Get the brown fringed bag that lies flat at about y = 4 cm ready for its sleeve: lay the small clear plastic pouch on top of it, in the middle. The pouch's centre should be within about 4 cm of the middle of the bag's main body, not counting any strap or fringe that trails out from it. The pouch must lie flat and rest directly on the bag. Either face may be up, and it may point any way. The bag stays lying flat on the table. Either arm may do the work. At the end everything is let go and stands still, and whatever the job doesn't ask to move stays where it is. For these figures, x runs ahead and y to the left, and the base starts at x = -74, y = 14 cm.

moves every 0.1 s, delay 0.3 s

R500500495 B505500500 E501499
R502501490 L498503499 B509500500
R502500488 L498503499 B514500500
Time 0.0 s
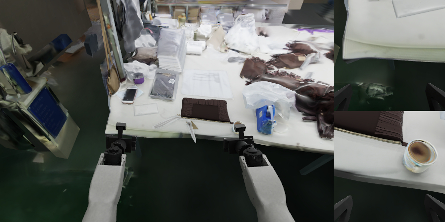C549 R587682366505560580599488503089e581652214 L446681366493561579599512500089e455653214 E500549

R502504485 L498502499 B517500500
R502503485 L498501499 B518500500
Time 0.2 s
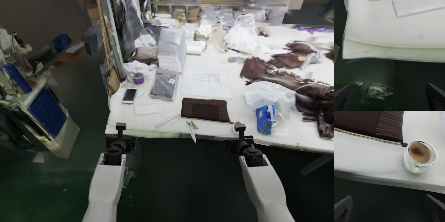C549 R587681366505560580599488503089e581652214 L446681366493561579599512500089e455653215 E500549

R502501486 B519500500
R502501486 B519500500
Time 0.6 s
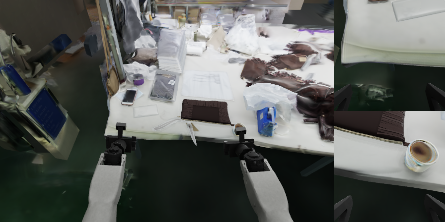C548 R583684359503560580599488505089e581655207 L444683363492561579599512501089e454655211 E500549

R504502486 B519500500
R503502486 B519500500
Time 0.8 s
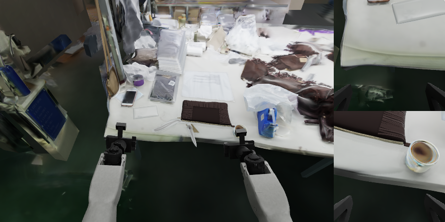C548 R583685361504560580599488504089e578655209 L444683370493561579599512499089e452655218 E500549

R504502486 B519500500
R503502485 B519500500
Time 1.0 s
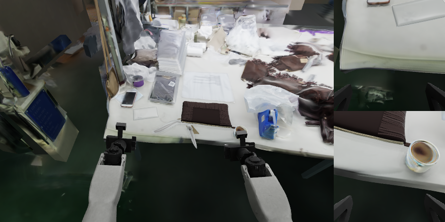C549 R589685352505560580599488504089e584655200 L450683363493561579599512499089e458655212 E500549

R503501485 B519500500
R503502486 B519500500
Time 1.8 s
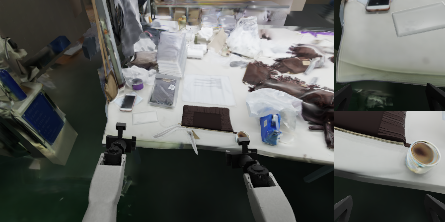C549 R580683348505560580599488503089e575652196 L441681366493561579599512499089e448653214 E500549

R502501499
hold
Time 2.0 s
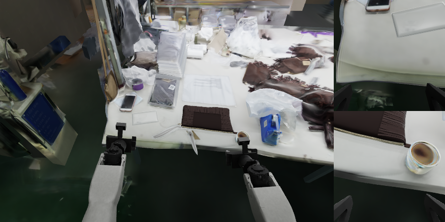C549 R580683347505560580599488503089e575652195 L441681365493561579599512499089e448653214 E500549

hold
hold
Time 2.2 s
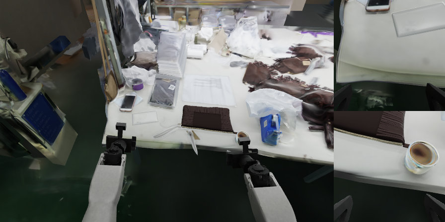C549 R580683347505560580599488503089e575652195 L441681365493561579599512499089e448653214 E500549

L502499506500503503500
L504498512500506506500
L507497522501510512500
L506494530502513516500
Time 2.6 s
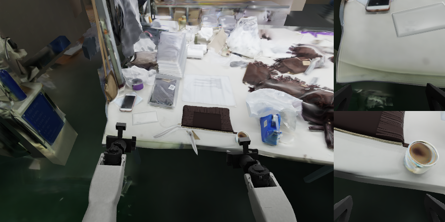C549 R581683347505560580599488503089e575652195 L442682366494561579599514496089e447653215 E500549

L508492538502517520500
L506491542502518522500
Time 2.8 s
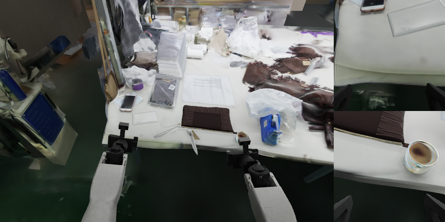C549 R581683347505560580599488503089e575652195 L445682370495560580597523489089e442653218 E500549

L505490544502519523500
L505490545502519523500
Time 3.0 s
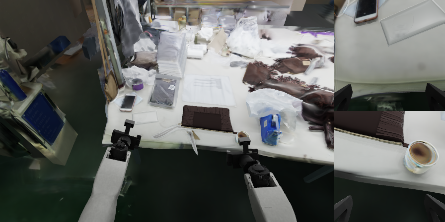C549 R581683347505560580599488503089e575652195 L448682374497560580593532480089e437651223 E500549

L505492545503518523500
L505493545503518523500
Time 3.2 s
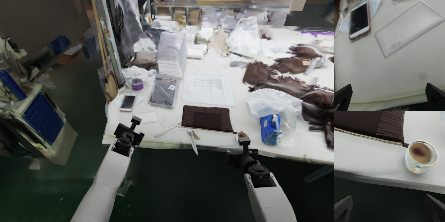C549 R581683347505560580599488503089e575652195 L451682384499558581580549465089e428647234 E500549

L507495545502518522500
L507495542502517520500
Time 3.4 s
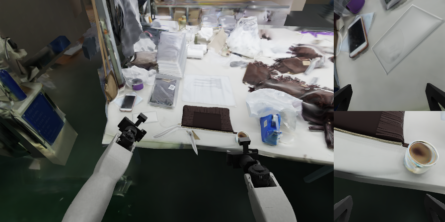C549 R581683347505560580599488503089e575652195 L454682392501557582566562457089e423644243 E500549

L502494531502511514500
L503496531502511514500
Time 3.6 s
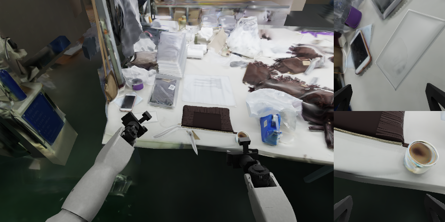C549 R581683347505560580599488503089e575652195 L456682397503557582554568451089e422641249 E500549

L508501534501515517500
L510507534500516519500
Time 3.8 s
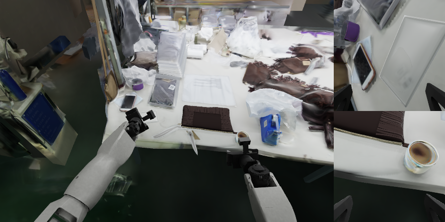C549 R581683347505560580599488503089e575652195 L458682405505555583538576447089e420636257 E500549

L507497537502514516500
L508494532503511513500
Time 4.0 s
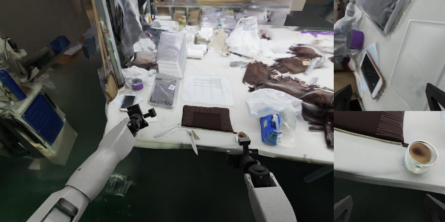C549 R581683347505560580599488503089e575652195 L459686409507557582522579443089e421633264 E500549

L508496527502509511500
L507499518501507508500
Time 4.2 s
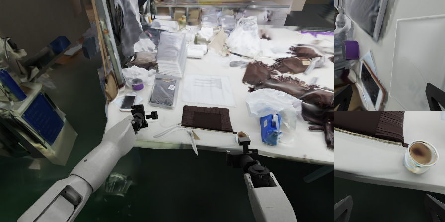C549 R581683347505560580599488503089e575652195 L460685416508557582508582443089e423629271 E500549

L505501512500505505500
L503500506500502502500
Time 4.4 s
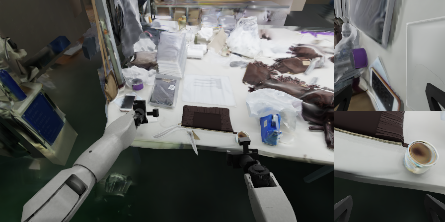C549 R581683347505560580599488503089e575652195 L462684420509556583500583444089e425627274 E500549

L501500503
L500498501
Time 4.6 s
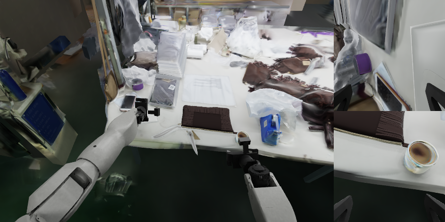C549 R581683347505560580599488503089e575652195 L463685422510557582495582444089e426626277 E500549

L500498501
hold
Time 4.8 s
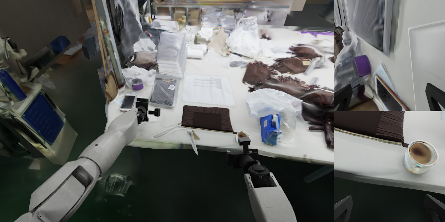C549 R581683347505560580599488503089e575652195 L463686422510557582495582444089e427626277 E500549

L500502500
L500505499
L500506499
L501508498
L502508497
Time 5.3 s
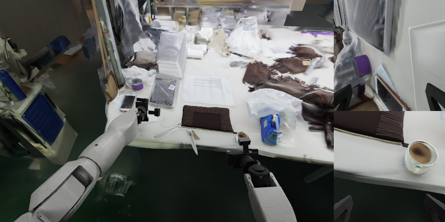C549 R581683347505560580599488503089e575652195 L463686422510556582495583444089e427626277 E500549

L502508497
L502508497
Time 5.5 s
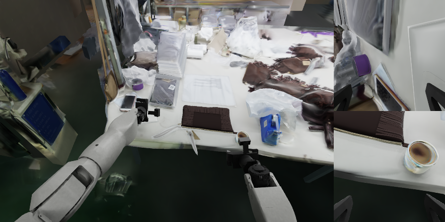C549 R581683347505560580599488503089e575652195 L462687422509556582495583444089e427626278 E500549

L501510497
L501510496
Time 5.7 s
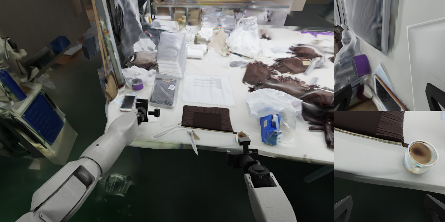C549 R581683347505560580599488503089e575652195 L463687423509556582495583444089e428626278 E500549

L502510496
L502511495
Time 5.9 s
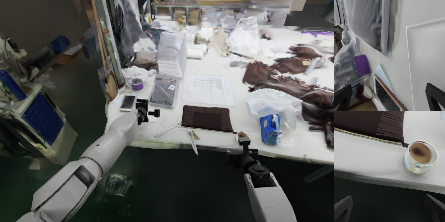C549 R581683347505560580599488503089e575652195 L463688422509556582495583444089e428626278 E500549

L501512494
L500500500500500500500
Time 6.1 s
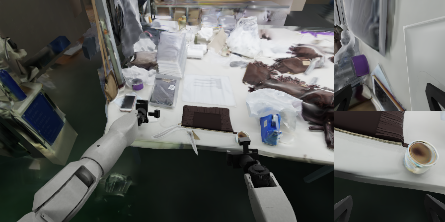C549 R581683347505560580599488503089e575652195 L463689423510555583495584446089e429626278 E500549

hold
hold
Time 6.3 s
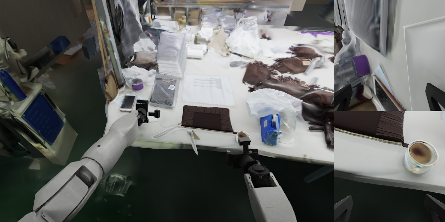C549 R581683347505560580599488503089e575652195 L463689423510554584495584446089e429626278 E500549

L500502499
L497505494
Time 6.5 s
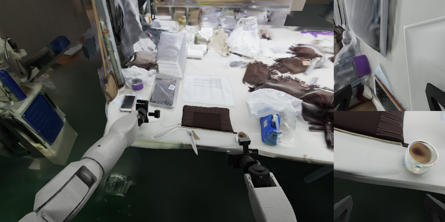C549 R581683347505560580599488503089e575652195 L463689423510554584495584446089e429627277 E500549

L494507489
L487508476
L480508467
L480510473
L478508474
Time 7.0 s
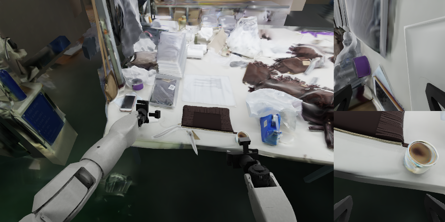C549 R581683347505560580599488503089e575652195 L463688418512554584494584447089e424628273 E500549

L478507469
L487508474
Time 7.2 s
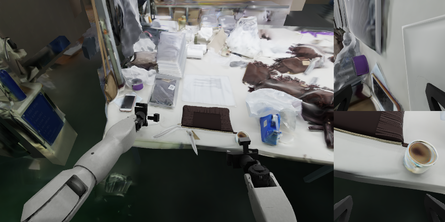C549 R581683347505560580599488503089e575652195 L459689414511553584494585447089e420629269 E500549

L482508474
L478508469
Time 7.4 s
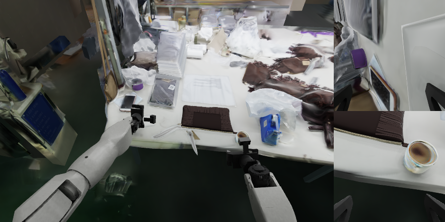C549 R581683347505560580599488503089e575652195 L457689410511554584495584446089e416629266 E500549

L485508474
L482508473
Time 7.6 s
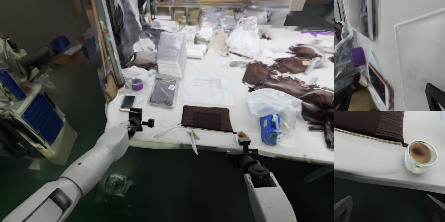C549 R581683347505560580599488503089e575652195 L454689405511554584495584447089e411630261 E500549

L479507469
L486507474
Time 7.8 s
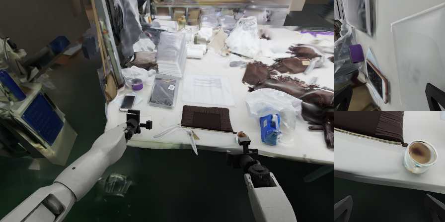C549 R581683347505560580599488503089e575652195 L451689401511553584494585447089e409630258 E500549

L484508477
L484503479
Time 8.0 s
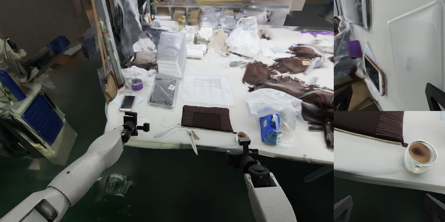C549 R581683347505560580599488503089e575652195 L449688397511554584495584446089e405630254 E500549

L490492483
L492484489
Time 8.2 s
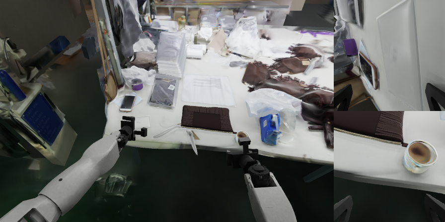C549 R581683347505560580599488503089e575652195 L446691392511555583494584446089e401630250 E500549

L495485487503499500500
L497490483506500499500
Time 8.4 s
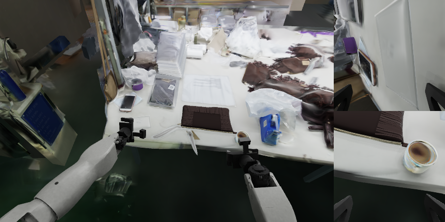C549 R581683347505560580599488503089e575652195 L444690388511556582494583445089e398629247 E500549

L497498480505500499500
L497508477502500500500
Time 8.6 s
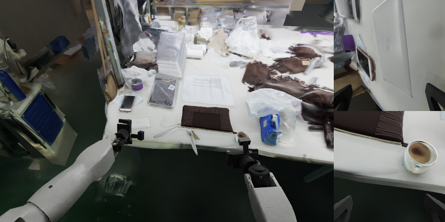C549 R581683347505560580599488503089e575652195 L444686388510554583494584446089e396628245 E500549

L497504483
L499500489502500500500
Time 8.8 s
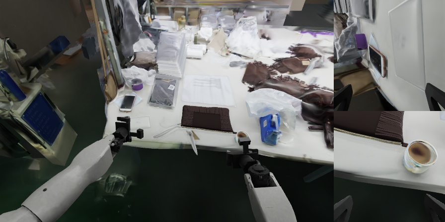C549 R581683347505560580599488503089e575652195 L443685383511550586495587450089e394628241 E500549

L498498492503500500500
L497497493503499500500
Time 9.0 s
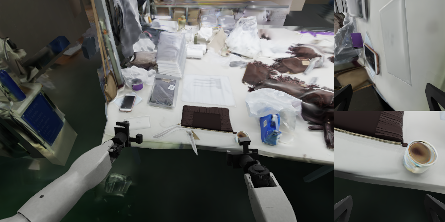C549 R581683347505560580599488503089e575652195 L443687380511550586495587450089e393628239 E500549

L497498492502499500500
L498501490502500500500
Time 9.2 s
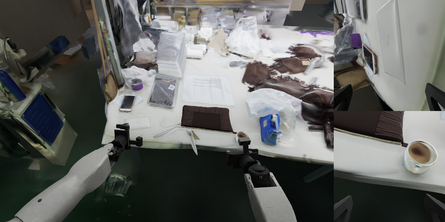C549 R581683347505560580599488503089e575652195 L443685379511548587495588453089e392628237 E500549

L499501493
L498500497
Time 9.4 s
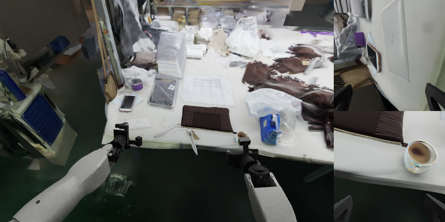C549 R581683347505560580599488503089e575652195 L442685378511547588496588454089e391628236 E500549

hold
L499498500
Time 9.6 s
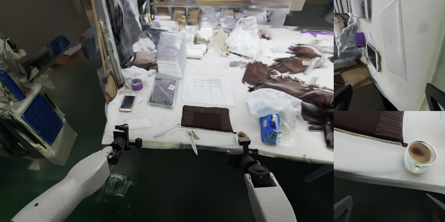C549 R581683347505560580599488503089e575652195 L442685376511546588496589454089e391628235 E500549

hold
hold
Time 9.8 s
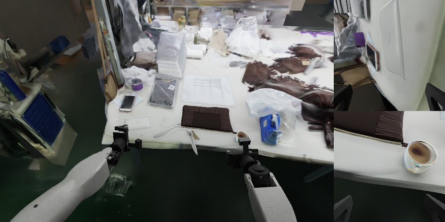C549 R581683347505560580599488503089e575652195 L442685376511546588496589454089e391628235 E500549

hold
hold
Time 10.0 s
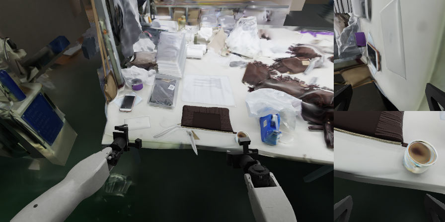C549 R581683347505560580599488503089e575652195 L442685376511546588496589455089e391628235 E500549

hold
L502495507
L503489513
L507487527498500500500
L511483541498500500500
L515488553497500500500
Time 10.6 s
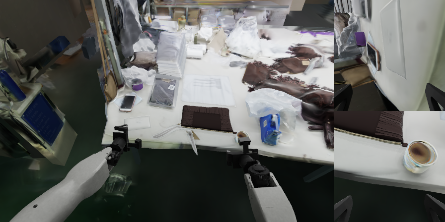C549 R581683347505560580599488503089e575652195 L442684378510547588495588453089e391627237 E500549

L519494557496501499500
L520503552495501499500
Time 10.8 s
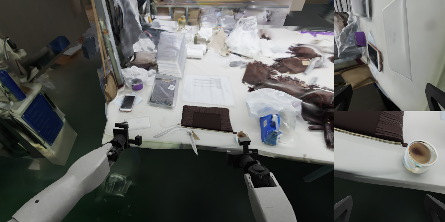C549 R581683347505560580599488503089e575652195 L442683384509549587495587452089e394628241 E500549

L518505547496501500500
L515507537497501500500
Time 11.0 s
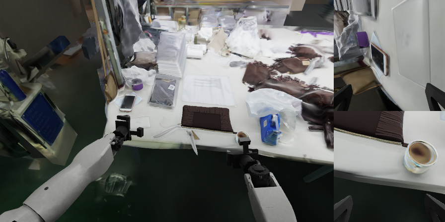C549 R581683347505560580599488503089e575652195 L445682394509551585495586449089e399628250 E500549

L512507531
L510504523498501500500
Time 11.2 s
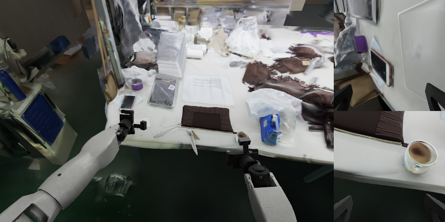C549 R581683347505560580599488503089e575652195 L448683403509554584495584447089e406628258 E500549

L508505516
L505501510
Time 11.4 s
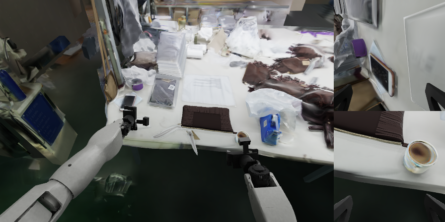C549 R581683347505560580599488503089e575652195 L450686410510555583495583445089e412628264 E500549

L504498505
L503499501
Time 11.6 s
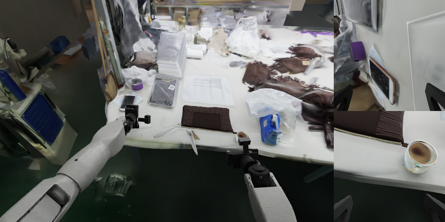C549 R581683347505560580599488503089e575652195 L451687412510556582495583444089e414628266 E500549

L502499501
hold
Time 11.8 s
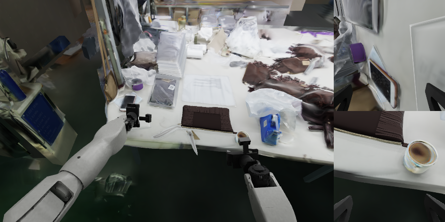C549 R581683347505560580599488503089e575652195 L452686413510556582495583444089e415628267 E500549

hold
hold
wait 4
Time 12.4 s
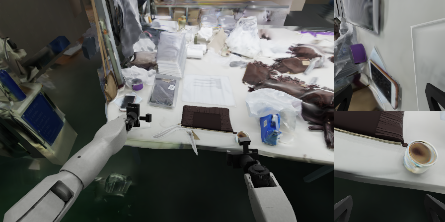C549 R581683347505560580599488503089e575652195 L452686413510556582495583444089e415628268 E500549

hold
L500503499
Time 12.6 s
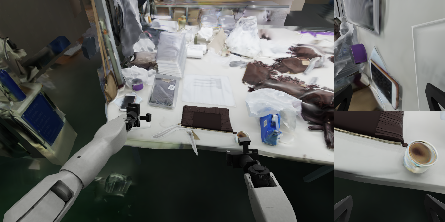C549 R581683347505560580599488503089e575652195 L452686413510556582494583444089e415628268 E500549

L500506498
L500508498
L500508497
L502509497
L502507497
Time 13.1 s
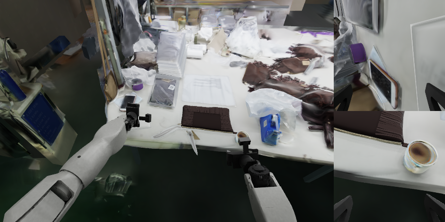C549 R581683347505560580599488503089e575652195 L451687413510556582494583444089e415628268 E500549

L501510496
L501510496
